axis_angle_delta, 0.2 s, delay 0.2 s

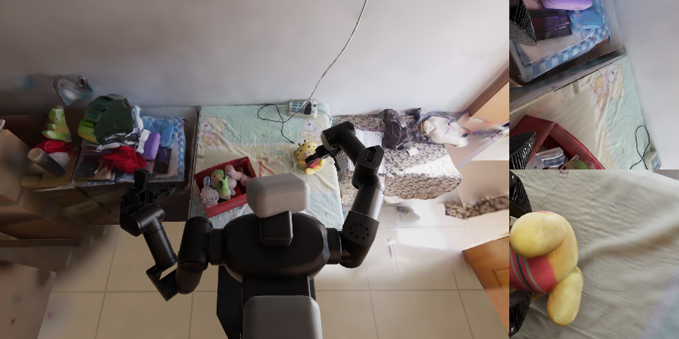R 554 -250 36, 9 26 -96, -41 89 20, 77. L 374 448 222, 75 -29 -59, -38 -92 -3, 92. Camera -187 48 1382, 46 1 -89, 0 -100 -1

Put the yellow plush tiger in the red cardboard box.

right position: -0.4 -0.1 1.0; rotation: -0.65 0.76 -0.04 0.6; gripper: 3.5
